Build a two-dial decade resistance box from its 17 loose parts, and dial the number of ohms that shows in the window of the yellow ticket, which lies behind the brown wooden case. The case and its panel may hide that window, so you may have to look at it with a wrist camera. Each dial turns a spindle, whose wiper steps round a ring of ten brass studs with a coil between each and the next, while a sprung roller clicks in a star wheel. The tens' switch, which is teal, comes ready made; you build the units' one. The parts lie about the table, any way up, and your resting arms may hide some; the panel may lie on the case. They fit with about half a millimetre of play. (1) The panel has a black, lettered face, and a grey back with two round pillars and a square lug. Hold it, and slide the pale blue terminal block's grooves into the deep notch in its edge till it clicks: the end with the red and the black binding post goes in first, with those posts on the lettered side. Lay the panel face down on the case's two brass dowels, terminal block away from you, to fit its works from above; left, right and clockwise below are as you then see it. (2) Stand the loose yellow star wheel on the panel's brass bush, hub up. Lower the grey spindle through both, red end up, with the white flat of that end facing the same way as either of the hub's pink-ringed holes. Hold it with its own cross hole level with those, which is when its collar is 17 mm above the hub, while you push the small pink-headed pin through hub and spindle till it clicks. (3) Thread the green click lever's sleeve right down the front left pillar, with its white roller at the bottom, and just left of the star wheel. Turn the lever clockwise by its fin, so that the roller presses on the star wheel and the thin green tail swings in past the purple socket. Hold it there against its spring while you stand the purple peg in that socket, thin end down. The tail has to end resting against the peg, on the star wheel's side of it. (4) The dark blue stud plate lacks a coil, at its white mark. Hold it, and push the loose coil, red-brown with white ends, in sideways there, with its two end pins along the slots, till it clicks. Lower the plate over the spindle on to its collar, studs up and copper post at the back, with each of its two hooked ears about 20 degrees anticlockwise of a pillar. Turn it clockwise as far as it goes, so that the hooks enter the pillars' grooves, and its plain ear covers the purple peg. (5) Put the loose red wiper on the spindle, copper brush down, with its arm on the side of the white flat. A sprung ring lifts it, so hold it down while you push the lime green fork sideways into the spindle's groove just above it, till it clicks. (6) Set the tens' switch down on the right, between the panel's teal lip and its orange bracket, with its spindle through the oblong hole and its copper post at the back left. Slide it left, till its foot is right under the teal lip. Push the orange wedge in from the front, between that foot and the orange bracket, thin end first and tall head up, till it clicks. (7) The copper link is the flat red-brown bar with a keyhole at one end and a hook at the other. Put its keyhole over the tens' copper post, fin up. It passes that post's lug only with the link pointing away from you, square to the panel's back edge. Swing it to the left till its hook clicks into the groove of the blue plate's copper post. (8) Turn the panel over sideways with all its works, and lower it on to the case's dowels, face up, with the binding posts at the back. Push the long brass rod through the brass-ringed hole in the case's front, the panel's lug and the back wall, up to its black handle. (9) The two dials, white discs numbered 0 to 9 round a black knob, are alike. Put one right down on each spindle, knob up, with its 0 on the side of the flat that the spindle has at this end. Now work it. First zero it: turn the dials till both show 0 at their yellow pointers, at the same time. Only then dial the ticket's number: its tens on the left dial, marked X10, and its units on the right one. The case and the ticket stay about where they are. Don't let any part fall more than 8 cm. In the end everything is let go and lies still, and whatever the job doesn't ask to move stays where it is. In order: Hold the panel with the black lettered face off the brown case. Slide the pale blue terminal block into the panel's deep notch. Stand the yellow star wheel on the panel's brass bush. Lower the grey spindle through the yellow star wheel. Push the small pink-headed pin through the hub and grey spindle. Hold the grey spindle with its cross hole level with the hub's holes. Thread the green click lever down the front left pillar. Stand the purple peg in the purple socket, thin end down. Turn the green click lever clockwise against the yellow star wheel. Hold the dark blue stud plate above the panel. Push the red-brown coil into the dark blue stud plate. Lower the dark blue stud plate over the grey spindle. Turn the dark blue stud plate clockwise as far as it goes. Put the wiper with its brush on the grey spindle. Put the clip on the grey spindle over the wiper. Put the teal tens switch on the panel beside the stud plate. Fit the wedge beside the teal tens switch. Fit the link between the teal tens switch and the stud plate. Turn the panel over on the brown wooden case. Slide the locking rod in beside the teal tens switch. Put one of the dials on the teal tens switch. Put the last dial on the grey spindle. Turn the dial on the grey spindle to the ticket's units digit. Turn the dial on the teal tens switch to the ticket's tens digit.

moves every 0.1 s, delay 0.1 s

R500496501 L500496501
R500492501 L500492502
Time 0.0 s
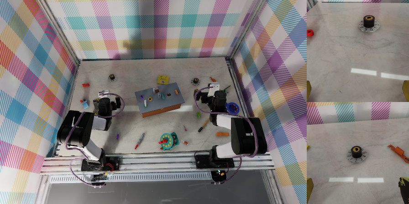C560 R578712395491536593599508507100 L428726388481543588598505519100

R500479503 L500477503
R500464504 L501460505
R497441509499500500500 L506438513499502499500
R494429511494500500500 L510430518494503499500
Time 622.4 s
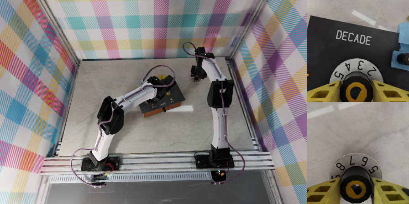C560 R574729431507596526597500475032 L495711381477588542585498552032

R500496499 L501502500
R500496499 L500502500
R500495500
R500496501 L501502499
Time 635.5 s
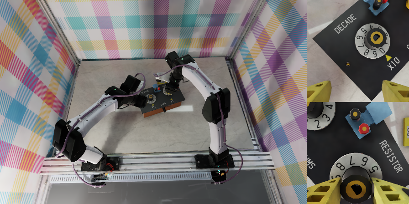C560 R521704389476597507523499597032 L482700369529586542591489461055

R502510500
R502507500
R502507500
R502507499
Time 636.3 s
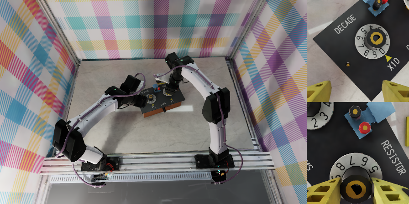C560 R522707389477597506523499597032 L482700369529586542591489461055

R501502500
hold
hold
hold
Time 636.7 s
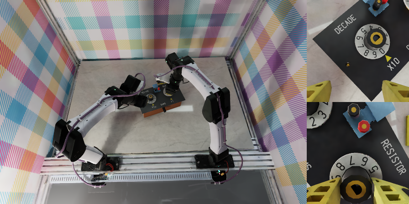C560 R522707389477597506523500597032 L482700369529586542591489461055

hold
R499501499
R497502498
R497503498
R497503499
R498503500
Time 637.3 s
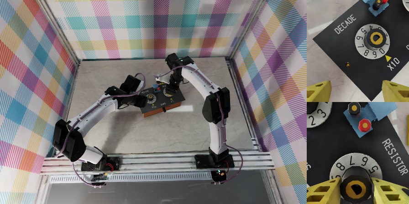C560 R522708389477597505523500597032 L482700369529586542591489461055

R498503500
R498503500
R498502500
R498501500
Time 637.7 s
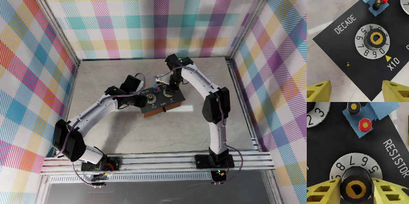C560 R522709389477597505523500597032 L482700369529586542591489461055

R498500499
R498499499
R498499499
R499499499
hold
R500501499
R500503499
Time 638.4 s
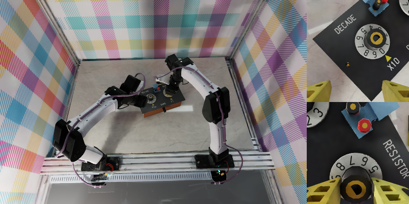C560 R522710390477597506523500597032 L482700369529586542591489461055

R501505500
R502506500500499500490
R502507500499498499490
R501508500499496499490
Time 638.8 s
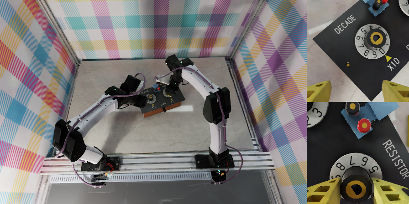C560 R522710390476597507523499597032 L482700369529586542591489461055

R500509499499495499490
R500509499499494499490
R500509499498496499490
R500508499498497499490
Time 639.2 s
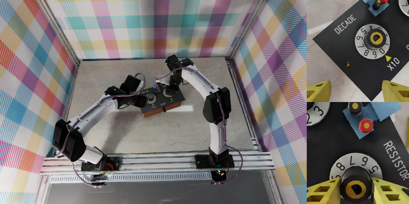C560 R522710390476597507520498598032 L482700369529586542591489461055

R500508499498498500490
R500508499
R500508499
R500507499
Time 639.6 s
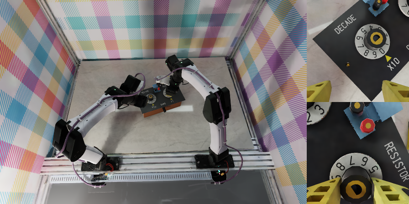C560 R522711390476597507518497598032 L482700369529586542591489461055

R500507499
R500506499
R500506499
R500506499
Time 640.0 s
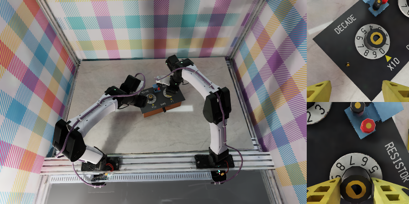C560 R522711390476597506518498598032 L482700369529586542591489461055

R500505499
R500503499
R500502499
R500502499
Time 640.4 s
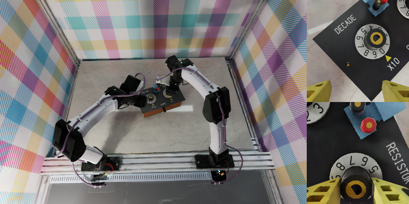C560 R522712390476597505518499598032 L482700369529586542591489461055

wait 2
R500500500
hold
R500499500500500500524
R500499501501500500524
R500499501501500500521
R500497501
R500496502
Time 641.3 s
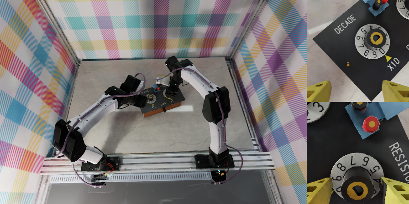C560 R522713389476597504517500598054 L482700369529586542591489461055

R500496502
R500495501501503500500
R499494500500506499500
R499493500500512499500
R500492502499517499500
R500492503499522499500
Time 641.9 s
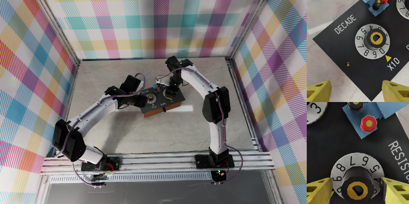C560 R522713389476597504523501597054 L482700369529586542591489461055

R500491503499525498500
R500490503499528497500
R501490503499529497500
R501489503499530497500
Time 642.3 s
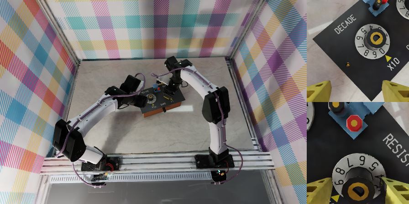C560 R522713389478597505544505590054 L482700369529586542591489461055

R502489503499530497500
R503489503499530496500
R503490502498530496500
R504492502498530496500
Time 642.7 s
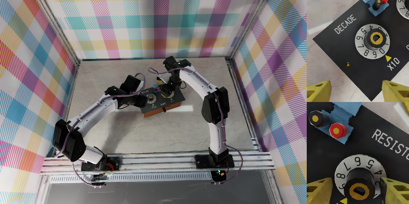C560 R521712390480598508566508575054 L482700369529586542591489461055

R504494501497531495500
R505497500496531495500
R505498500496530495500
R506498499496530494500
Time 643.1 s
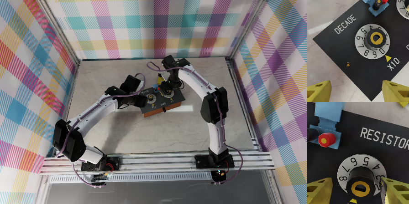C560 R521711390483598509584510554054 L482700369529586542591489461055

R506498500496530494500
R505497500497530494500
R506498499497530494500
R506498498497530494500
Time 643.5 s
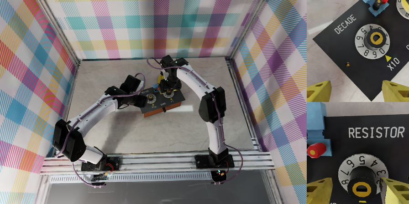C560 R521711390486599508595511529054 L482700369529586542591489461055

R506498499496531494500
R506498499496531494500
R507499499496530494500
R508499497496530494500
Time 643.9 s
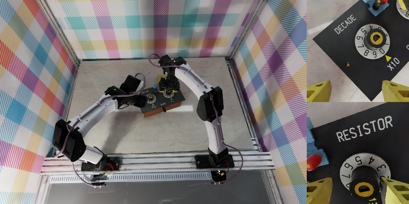C560 R521711391489599507599511502054 L482700369529586542591489461055

R508499497496530493500
R507499497496530493500
R507500497496530493500
R508501496496530493500
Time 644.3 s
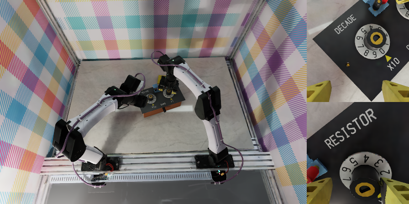C560 R521712391492600505596509474054 L482700369529586542591489461055

R508501496496530493500
R508500496496527493494
R508500496496524493494
R508501497497520493500
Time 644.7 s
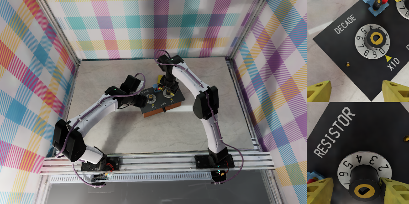C560 R522713391495600502586506450051 L482700369529586542591489461055

R508501498498517494500
R508500498499512495500
R508499498499508495500
R508498498499505495500
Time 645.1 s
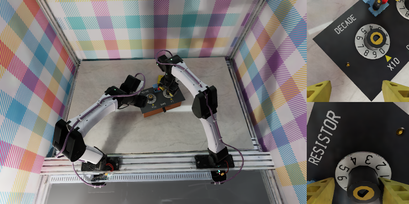C560 R522713390496600500578504438049 L482700369529586542591489461055

R508498498499503495500
R508499498499502495500
R508499497499502495500
R508499498500501495500
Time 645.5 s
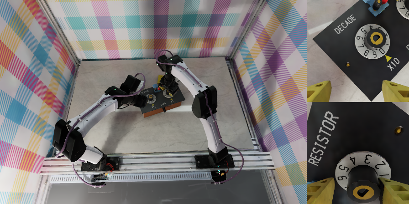C560 R522713390496600500577503436049 L482700369529586542591489461055

R507499499500501496500
R505499500500500497500
R502500500
R501500500
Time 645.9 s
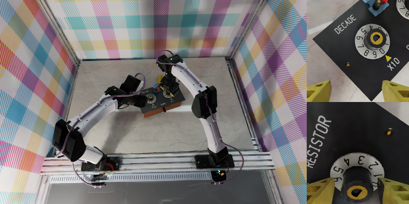C560 R524713390500600500576500435049 L482700369529586542591489461055

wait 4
R497501499
R495503497501499500500
R496503497501499500491
R496503497501499500491
